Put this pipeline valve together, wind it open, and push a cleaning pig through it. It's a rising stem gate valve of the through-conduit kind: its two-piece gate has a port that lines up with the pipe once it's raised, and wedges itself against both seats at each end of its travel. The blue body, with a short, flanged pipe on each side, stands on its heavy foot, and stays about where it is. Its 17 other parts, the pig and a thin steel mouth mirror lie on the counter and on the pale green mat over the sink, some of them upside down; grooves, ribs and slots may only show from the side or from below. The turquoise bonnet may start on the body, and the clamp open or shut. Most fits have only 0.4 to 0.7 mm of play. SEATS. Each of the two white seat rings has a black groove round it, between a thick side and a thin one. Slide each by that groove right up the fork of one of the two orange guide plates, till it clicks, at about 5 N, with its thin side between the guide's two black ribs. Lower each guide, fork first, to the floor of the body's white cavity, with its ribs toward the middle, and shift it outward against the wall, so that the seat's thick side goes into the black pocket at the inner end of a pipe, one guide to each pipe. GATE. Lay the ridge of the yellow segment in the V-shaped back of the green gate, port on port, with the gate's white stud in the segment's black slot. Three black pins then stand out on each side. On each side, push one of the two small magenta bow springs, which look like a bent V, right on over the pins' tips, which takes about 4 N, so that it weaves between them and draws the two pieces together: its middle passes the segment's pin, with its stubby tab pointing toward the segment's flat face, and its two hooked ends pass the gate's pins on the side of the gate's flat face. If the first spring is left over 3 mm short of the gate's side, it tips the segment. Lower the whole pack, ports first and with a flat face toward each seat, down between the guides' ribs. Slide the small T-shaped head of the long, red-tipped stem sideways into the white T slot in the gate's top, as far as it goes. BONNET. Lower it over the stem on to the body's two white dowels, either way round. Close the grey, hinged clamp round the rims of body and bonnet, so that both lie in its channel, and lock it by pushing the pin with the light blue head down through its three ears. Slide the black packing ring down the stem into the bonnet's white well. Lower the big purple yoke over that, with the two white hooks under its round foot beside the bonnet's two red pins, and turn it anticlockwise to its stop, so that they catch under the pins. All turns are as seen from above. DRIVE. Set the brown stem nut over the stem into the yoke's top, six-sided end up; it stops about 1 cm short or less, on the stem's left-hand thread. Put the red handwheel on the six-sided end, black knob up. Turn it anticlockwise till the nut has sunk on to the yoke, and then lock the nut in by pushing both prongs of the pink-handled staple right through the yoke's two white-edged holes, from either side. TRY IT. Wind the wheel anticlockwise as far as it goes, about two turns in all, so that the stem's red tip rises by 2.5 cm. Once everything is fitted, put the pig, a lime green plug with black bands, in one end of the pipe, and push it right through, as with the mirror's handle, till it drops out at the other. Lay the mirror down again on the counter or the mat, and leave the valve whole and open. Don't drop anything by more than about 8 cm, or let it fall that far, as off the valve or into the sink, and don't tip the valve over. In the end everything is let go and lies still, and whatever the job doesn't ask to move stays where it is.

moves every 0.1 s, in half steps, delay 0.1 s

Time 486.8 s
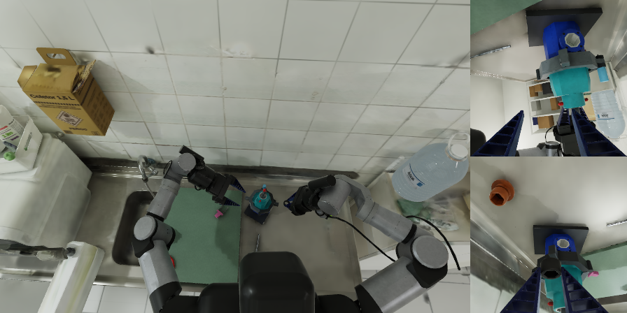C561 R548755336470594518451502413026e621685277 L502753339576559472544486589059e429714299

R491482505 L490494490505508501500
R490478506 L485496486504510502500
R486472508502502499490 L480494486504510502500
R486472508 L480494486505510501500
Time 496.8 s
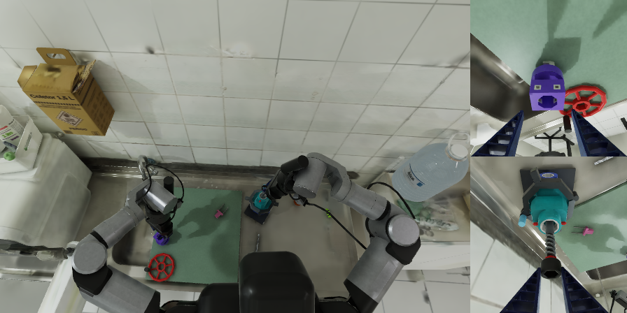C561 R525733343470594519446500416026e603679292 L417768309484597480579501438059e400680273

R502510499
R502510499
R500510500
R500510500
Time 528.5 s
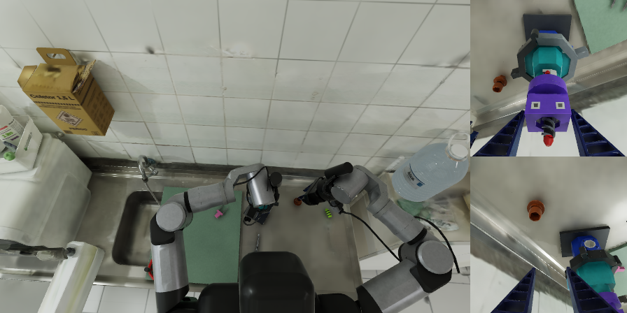C561 R564751343476595519436499423039e623685274 L525744344512596523414499551057e453681303

R508526502498512497500
R509532499496514498500
R506530499496512498500
R509530499496512498500
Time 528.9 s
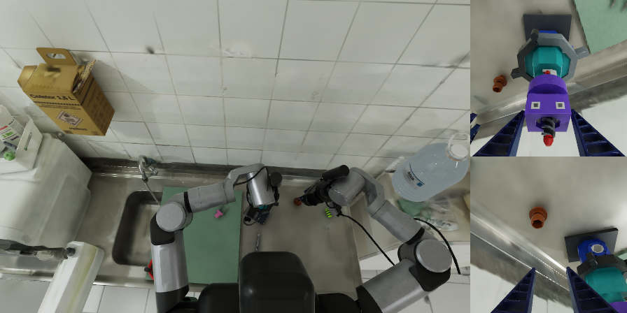C561 R566756344480596520429500429039e623686275 L525744344512596523414499551057e453681303

R504524500499508498500
R504524500499508498500
R505528501497510499500
R505530501498510501500
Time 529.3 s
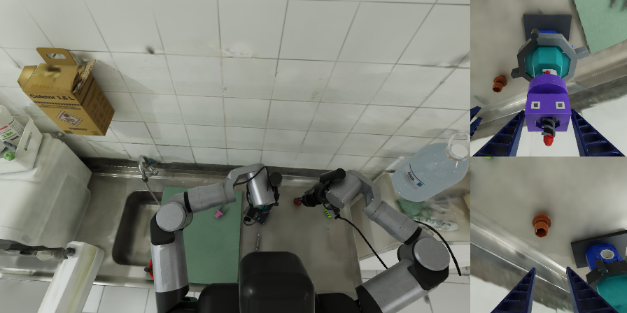C561 R567761344482596520424500435039e623687275 L525744344512596523414499551057e453681303

R505528501500510500500
R504524500499510498500
R503522501499508498500
R500520500500506500500
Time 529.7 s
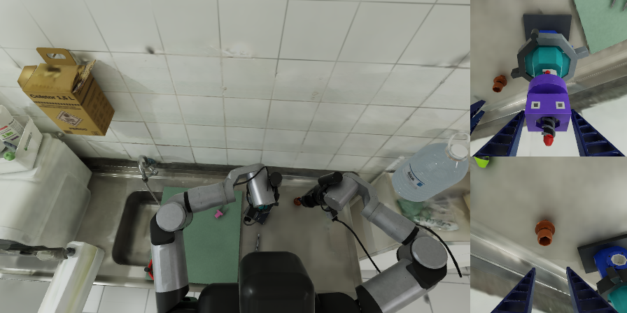C561 R568765345484596522420500440039e623688275 L525744344512596523414499551057e453681303

R502520499498506501500
R502514499
R503512501500504500500
R501514502
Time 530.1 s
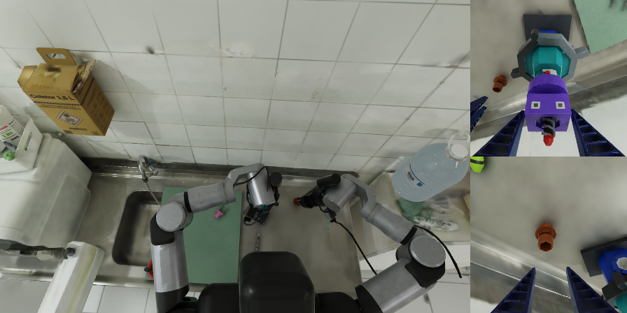C561 R569768346484596522418500443039e623689276 L525744344512596523414499551057e453681303

R499516498497504499500
R499514498
R503512501500504500500
R503510501
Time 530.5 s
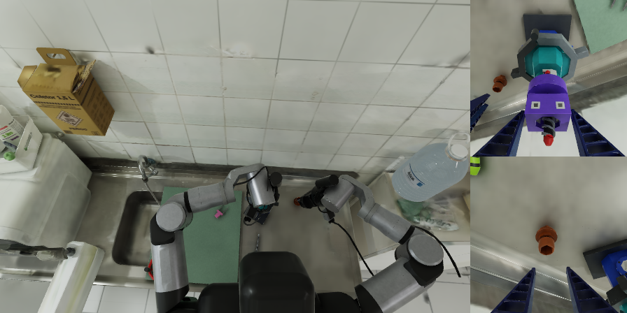C561 R569770346485596522416500446039e623690276 L525744344512596523414499551057e453681303

R501510497
R500510500500502500500
R500510500
R499510498500502500500
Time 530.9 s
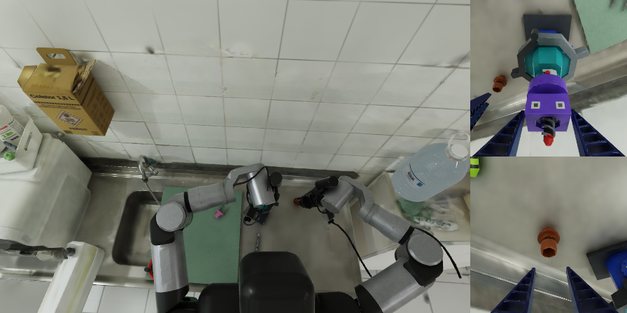C561 R569772346485596523415500447039e623691276 L525744344512596523414499551057e453681303

R500510500500504500500
R499510498
R499510498
R500510500498502501500e501514502
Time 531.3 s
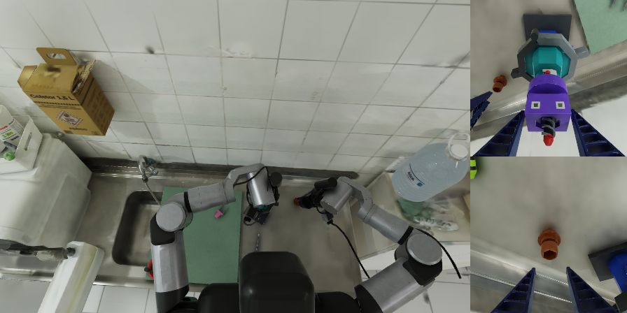C561 R569773346486596523415500448039e623691277 L525744344512596523414499551057e453681303

R500510500e499514503
R500508500500504500500
R500506500
R497504499
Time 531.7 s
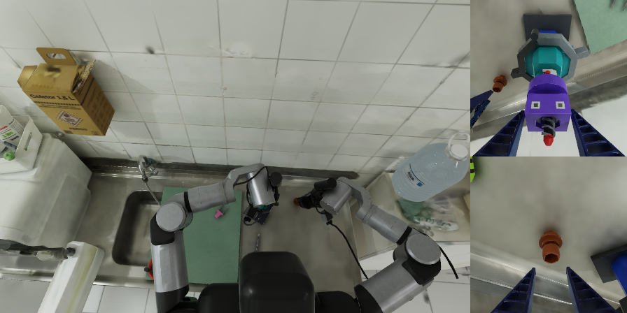C561 R569774347486596523413500450039e623693277 L525744344512596523414499551057e453681303

hold
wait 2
R498516501
R496526505
R498526504
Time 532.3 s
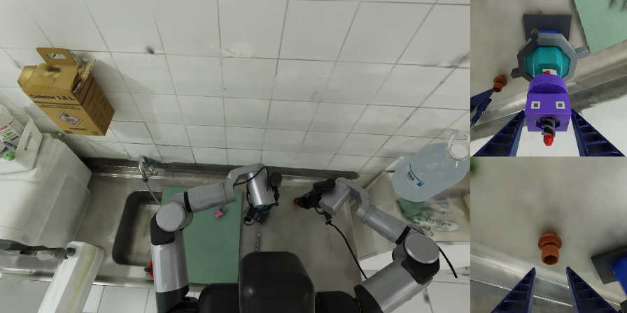C561 R569777347486596523414500450039e622694278 L525744344512596523414499551057e453681303

R499520505
R499518503
R498514501
R499512503
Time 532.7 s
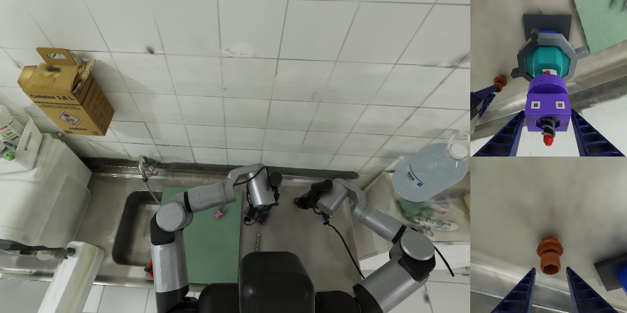C561 R569780348486596523414500450039e622696279 L525744344512596523414499551057e453681303

R499508503
R498508501
R498510501
R498512501
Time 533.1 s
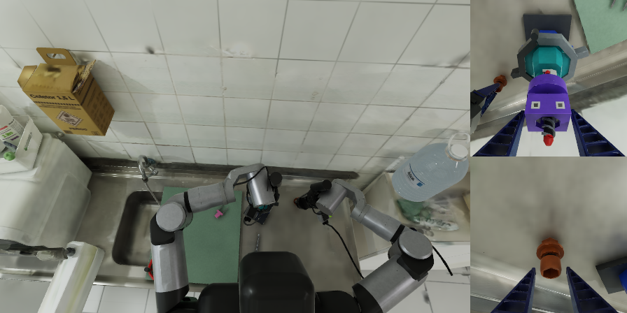C561 R568782348486596523414500450039e621697279 L525744344512596523414499551057e453681303

R501508502
hold
R500502500500500500461
R497502499500500500461
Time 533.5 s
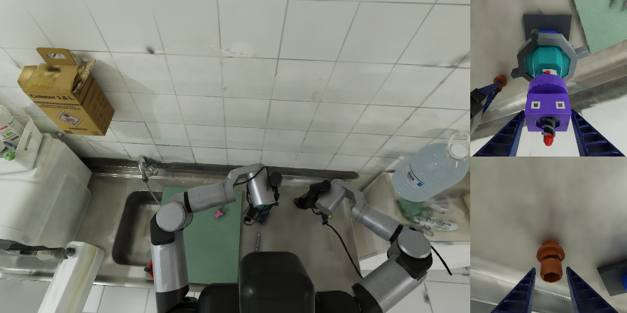C561 R568783349486596523413500450026e621697280 L525744344512596523414499551057e453681303

R499502498500500500475
R499502498500500500475
R499502498500500500475
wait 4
R500490500 L499490498
R501476502 L498480497
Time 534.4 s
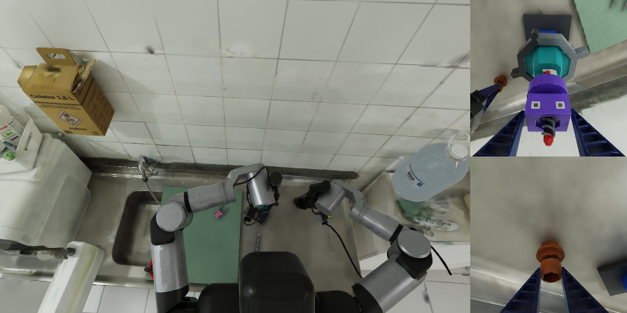C561 R568783348486596523413499450026e621697280 L525743344512596523414499551057e453681303

R500474504 L499480498
R497470506501498502490 L498480497
R495468503 L497478495
R497462506500498504490 L497474495
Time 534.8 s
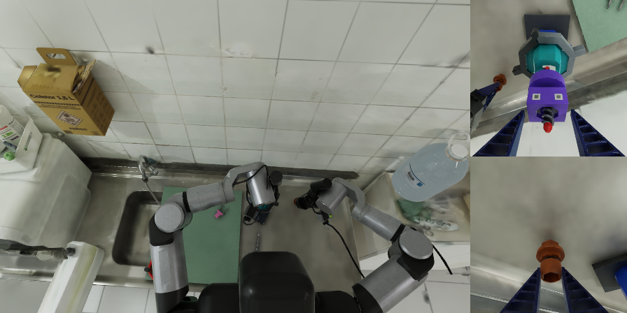C561 R568779348486597521414498449026e621695279 L524739343512596523414499551057e453679302

R496464505 L497478495
R496466505499498505490 L494486494495504499480
R488466500494496510490 L492494493490508499480e493514504
R489464502494496510490 L488500495490508499489e494516506
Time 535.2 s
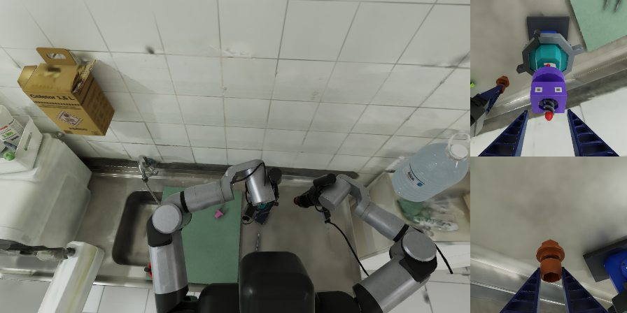C561 R566773346480596517416492447026e621694279 L523736342513597520415501553039e452678302

R489464502496496509490 L492502493490508499500
R488466500497496511490 L489500493491508501500
R491470501496498509490 L490500494491506501500
R488472500494498510490 L490502494490508499500
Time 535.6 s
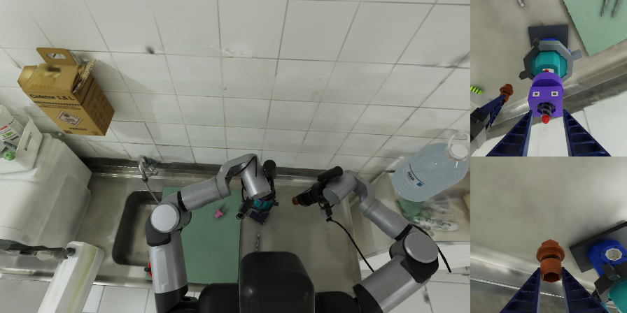C561 R564768345473596512418484445026e621693279 L521736340514598513419504558038e451680303

R482470497494496513490 L489504493490510499500
R482470497494496513490 L486504492490510499500
R484470496494496513490 L486504492489510497500
R484472496494496513490 L487502494489510497500
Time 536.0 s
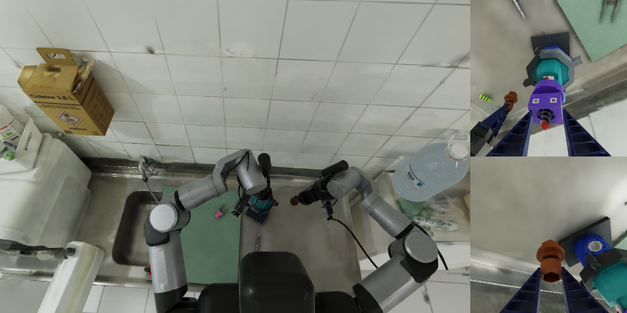C561 R560763343464593505422473444026e621693279 L519736338516599505424509565038e450681303

R483474494495498515490 L486504492489510497500
R480476493493500516490 L487506489490510494500
R482476492493500516490 L485510490488510495500e485500497
R480476493493498516490 L485510490488512495500e489498497
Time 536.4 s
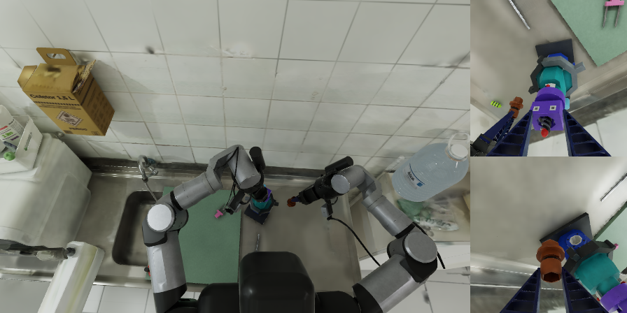C561 R556759341454589499426461445026e621694280 L516737336520598496430517570038e447683303

R485482495494498510490 L487506498495508499500
R484484496495500512490 L487506494494508497500
R479482491496500516490 L484512488490510494500
R478482490494502517490 L482514489489510493500
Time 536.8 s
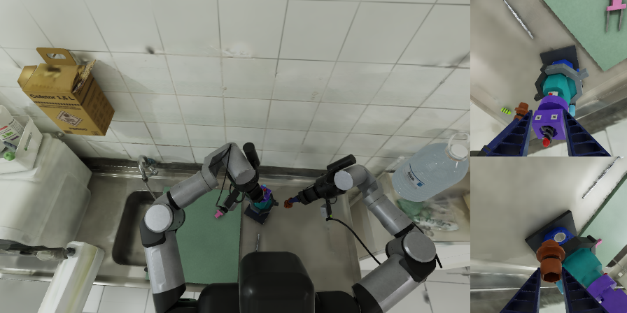C561 R552757338446584494430452447026e621695280 L514738335522597489436522574038e445683303

R476480491492502518490 L485512490489512493500
R477482492492502518490e502520499 L485512490488512491500
R476486491492502518490 L482514489490512490500
R475488489492504518490 L482518489490512490500e480508498
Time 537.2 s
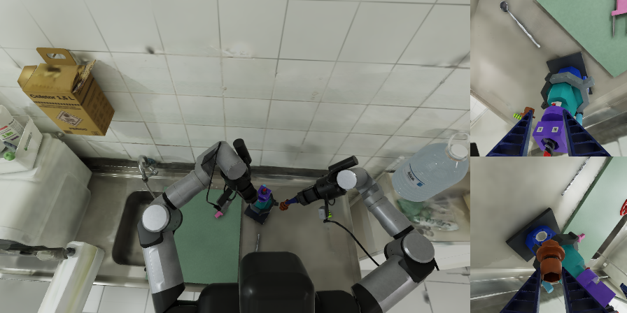C561 R547755335436576489437440452026e621698279 L511741333526594480445532578038e442687303

R476488491494504517490 L487516489491512492500e485504497
R475490489496504516490 L483518494492510491500
R475492489494504517490 L484518488490510487500
R476494486492504518490 L482520489490510487500
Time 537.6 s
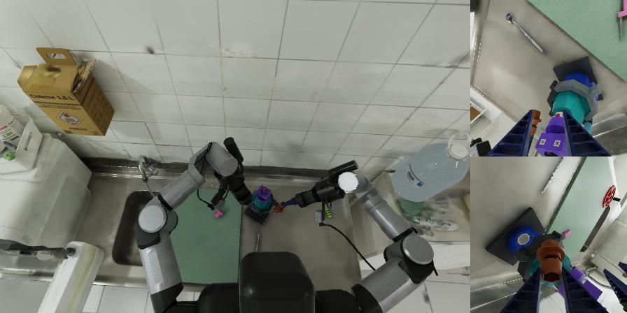C561 R542754332427567488443430457026e622702278 L508744330532591472455540580038e439689303

R478494490494506517490 L488516491493510488500
R478496490496506516490 L488518491493508488500
R478496490496508516490 L487522489492510486500
R477498488494508517490 L485524490492510486500
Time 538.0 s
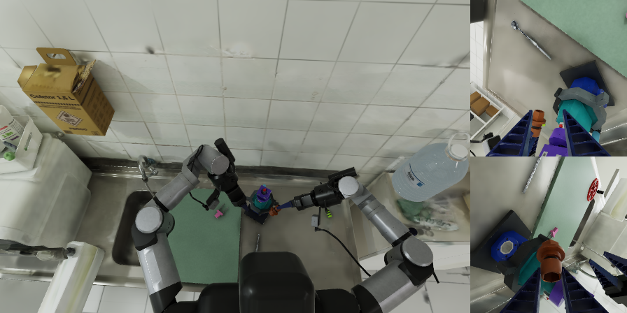C561 R537754329418556488450421464026e624705275 L505747328537586465466548581038e435694302

R480498489495506515490 L488520491493508488500e486510496
R478500490495508515490 L490518490495508487500e484510496
R476500491494510517490 L487522494497508486500
R477502488493510516490 L490524490496508484500
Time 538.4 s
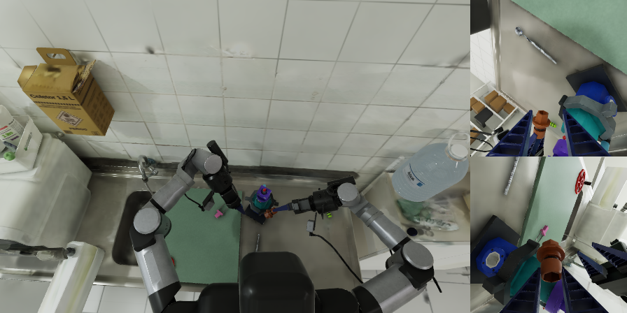C561 R533755327412546491458414472026e625708272 L503751326543581459477553582038e432698302

R478502490495508515490 L491522492496506484500
R478502490495510515490 L493522492496506484500
R478506490495512515490 L493524492497504483500
R477506488495512515490 L492526491496506481500
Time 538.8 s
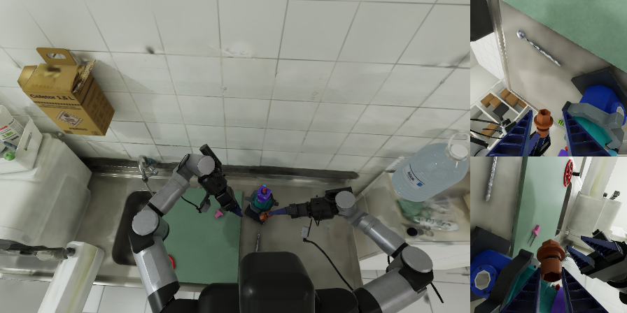C561 R528757324407537496465409479026e626713269 L501756325550574456488557581038e429704301

R480504489495510515490 L492524491497506483500
R481506490496510514490 L498524492498504485500
R480508493496514514490 L499524491499504482500
R481510490494514513490 L497526490498504480500
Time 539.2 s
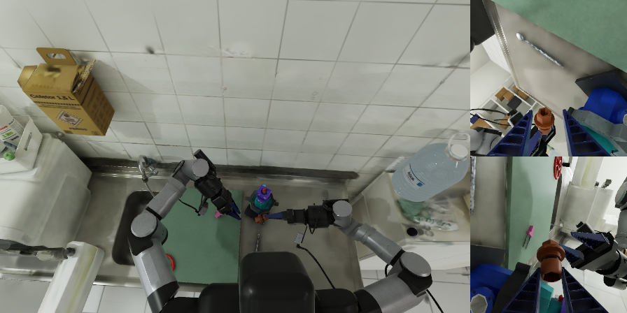C561 R524759322404527503473405486026e627718264 L500760323557568453499558582038e427709299

R482508489494512513490 L498524489497504483500
R482508492495514512490 L501524490500502484500e492518493
R482510492495516512490 L501524490502502483500e491520492
R482510492495514512490e493544465 L497530490500502484500
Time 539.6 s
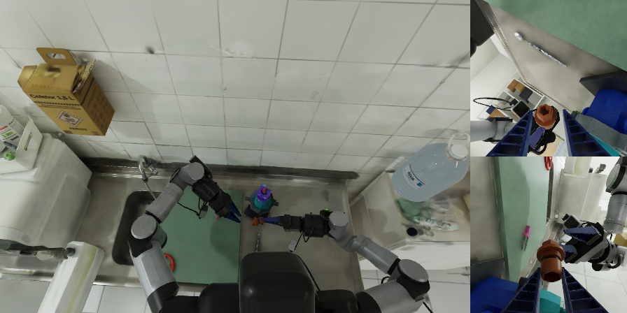C561 R520763319403519512480402493026e627724259 L500765321564560452508557582038e425714297

R484510493494512510490e492544466 L499526491500502484500
R489508497496514509490 L501514495499500491500
R490508499498514508490 L501504497
R489508497497512506490
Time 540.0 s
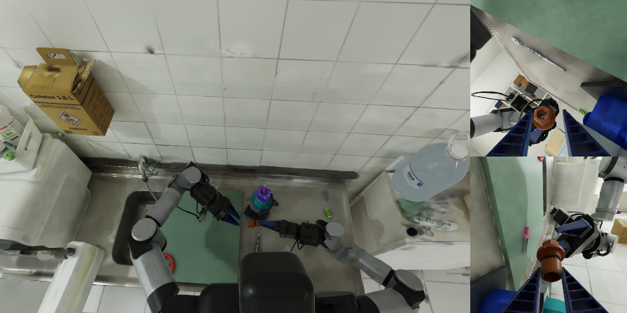C561 R517766318403514520486401499026e625732252 L500768320567556452513556582038e424718296

R492506498497510506490
R493504500499508505490
R494504501499508505490
R494502501499506505490
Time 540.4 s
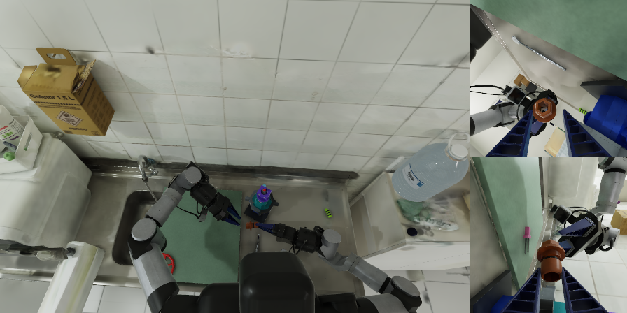C561 R515768317404511526490401502026e624736248 L500768320567556451513556582038e424718296

R497502502499506503490
R498502504499508503490
R497502502499506503490
R498502501499506503490
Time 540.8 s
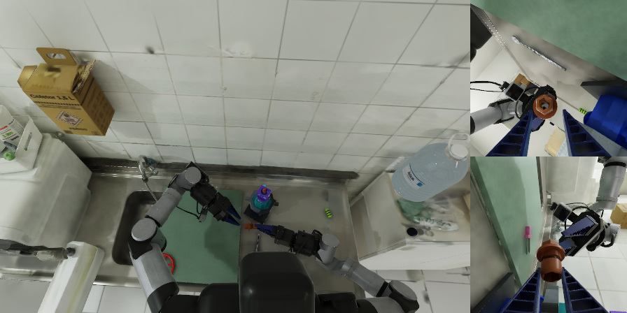C561 R514769316405509530492400505026e622739245 L500768320567556451513556582038e424718296

R498502501
R497502502499506503490
R498502504499506503490
R498500501
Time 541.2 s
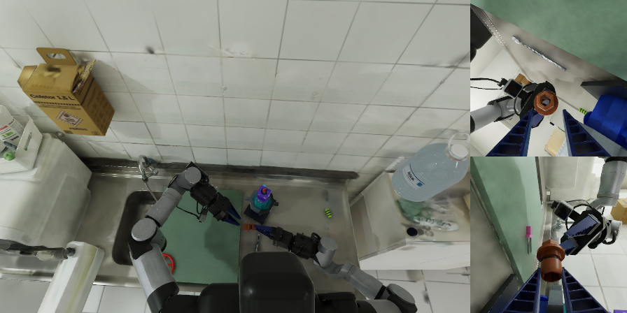C561 R514771315406508533494400506026e621741242 L500768320567556451513556582038e424718296

R499500503501504502490
R498502504501506502490e490514483
R498502504501506502490
R500500504499506503490 Le502490503
